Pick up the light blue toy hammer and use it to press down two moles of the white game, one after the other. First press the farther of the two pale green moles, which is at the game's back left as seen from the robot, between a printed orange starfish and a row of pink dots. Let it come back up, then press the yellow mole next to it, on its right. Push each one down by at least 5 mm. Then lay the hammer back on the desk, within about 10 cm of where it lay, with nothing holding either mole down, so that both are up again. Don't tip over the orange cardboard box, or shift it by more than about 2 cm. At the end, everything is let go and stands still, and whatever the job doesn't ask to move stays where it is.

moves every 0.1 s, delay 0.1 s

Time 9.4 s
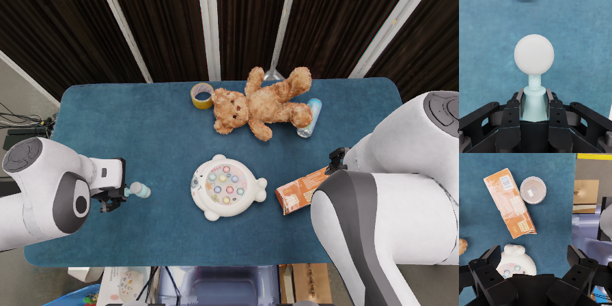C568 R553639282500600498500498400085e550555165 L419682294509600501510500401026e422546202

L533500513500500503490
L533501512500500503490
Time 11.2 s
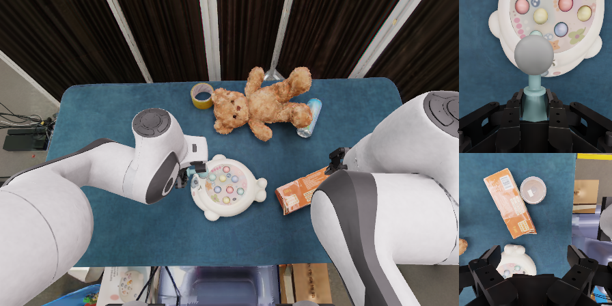C568 R553639282500600498500498400085e550555165 L462686309500600501510501401025e433549223

L507502503
L505502502
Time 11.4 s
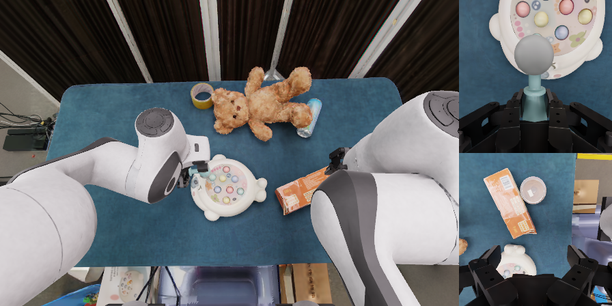C568 R553639282500600498500498400085e550555165 L463686310500600501510501401025e433549224

L503501501
hold
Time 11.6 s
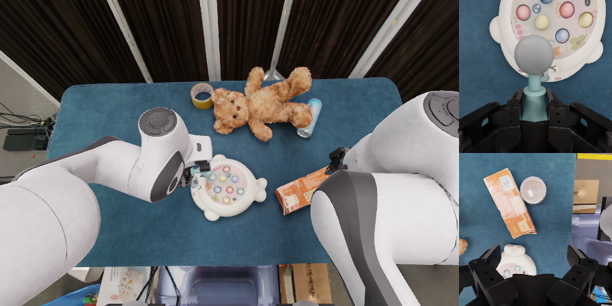C568 R553639282500600498500498400085e550555165 L464687310500600501510501401025e433550224

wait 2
L503503500
L506506499
L508512499
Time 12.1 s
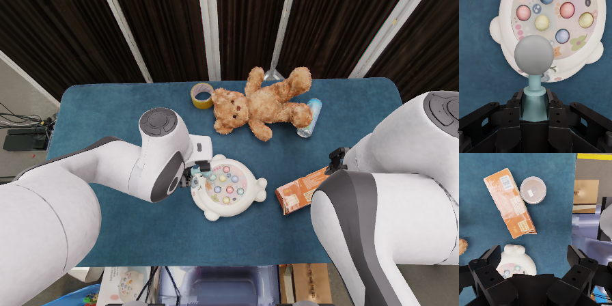C568 R553639282500600498500498400085e550555165 L464688310500600501510501401025e434550225

L507514500
L505513501
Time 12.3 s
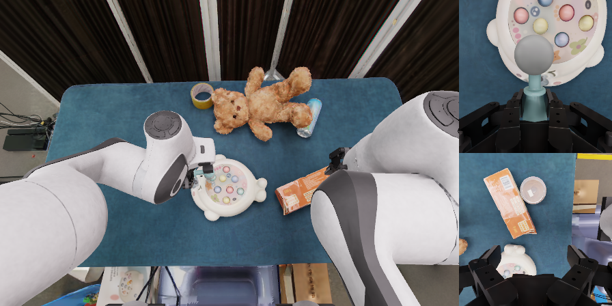C568 R553639282500600498500498400085e550555165 L466690309500600501510501401025e434551227

L503509500
L503506500
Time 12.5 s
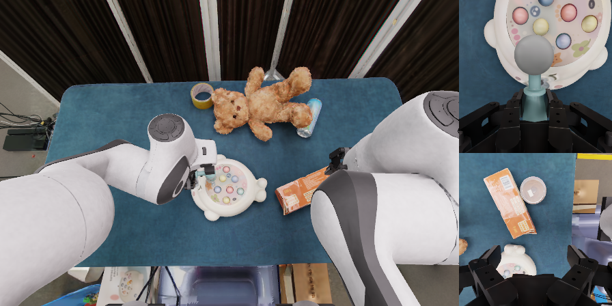C568 R553639282500600498500498400085e550555165 L466693310500600501510501401025e435551229

L502506500
L501508500
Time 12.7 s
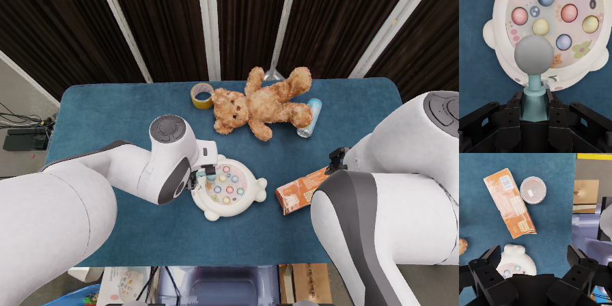C568 R553639282500600498500498400085e550555165 L467693309500600501510501401025e435552230

L501508500
L501507500
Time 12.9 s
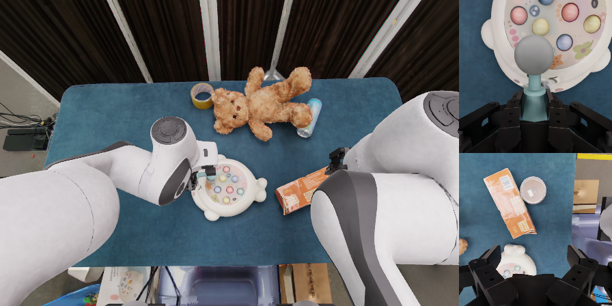C568 R553639282500600498500498400085e550555165 L467695309500600501510501401025e436552231

L500504500
L500502500
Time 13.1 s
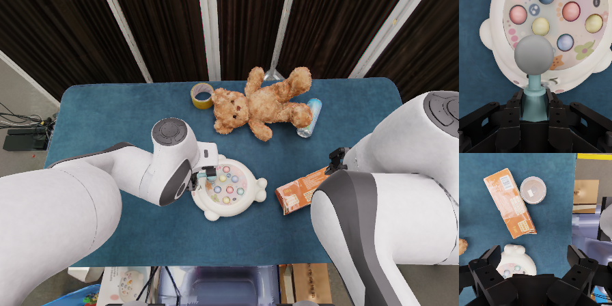C568 R553639282500600498500498400085e550555165 L467696309500600501510501401025e436553232

hold
hold
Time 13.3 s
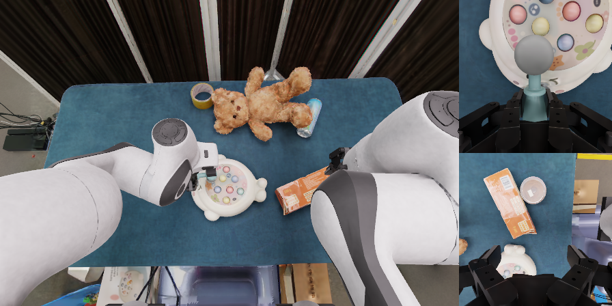C568 R553639282500600498500498400085e550555165 L467696309500600501510501401025e436553232

L500490500
L501480500
L506477499
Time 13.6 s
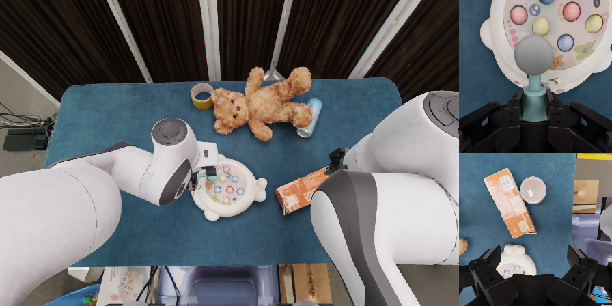C568 R553639282500600498500498400085e550555165 L467694310500600501510501401025e436552231

L512484497
L518497496
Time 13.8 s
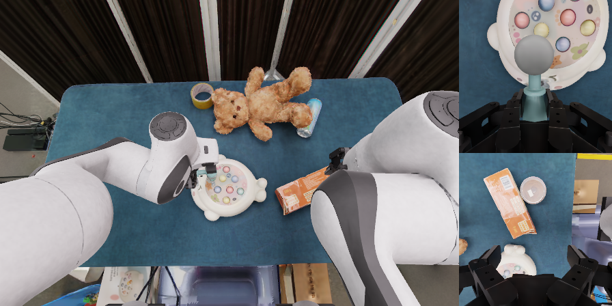C568 R553639282500600498500498400085e550555165 L468689310500600501510501401025e435551227

L519501497
L512501499
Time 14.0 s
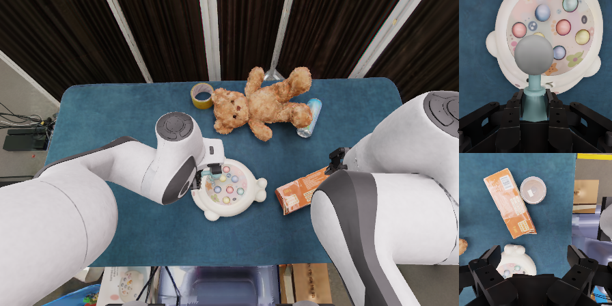C568 R553639282500600498500498400085e550555165 L472689309500600501510501401025e436551227

L507506500
L504509500
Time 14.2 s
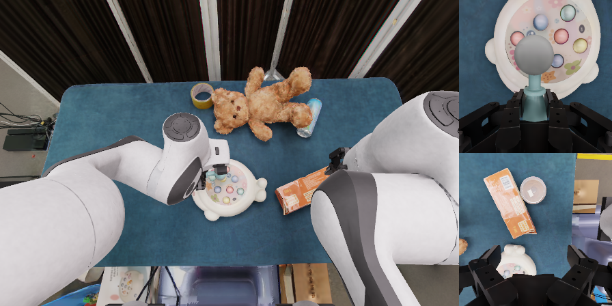C568 R553639282500600498500498400085e550555165 L474689309500600501510501401025e436551228

L506511500
L505509500
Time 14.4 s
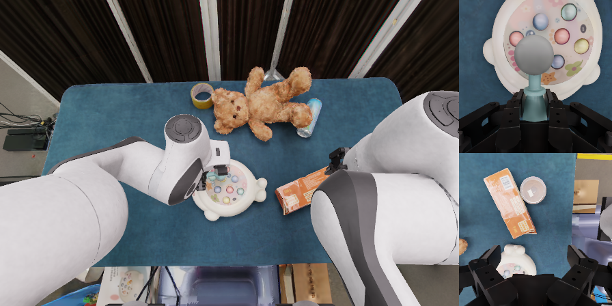C568 R553639282500600498500498400085e550555165 L475692308500600501510501401025e437552230

L501507500
L500507500
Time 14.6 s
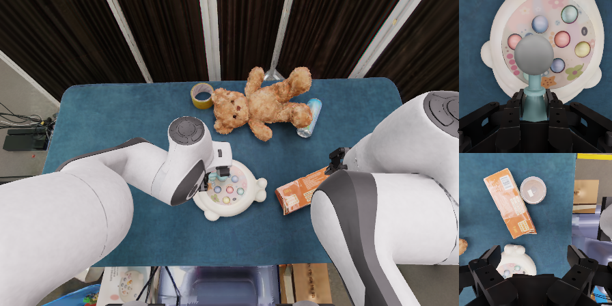C568 R553639282500600498500498400085e550555165 L476693308500600501510501401025e438552231

L500507501
L500507501
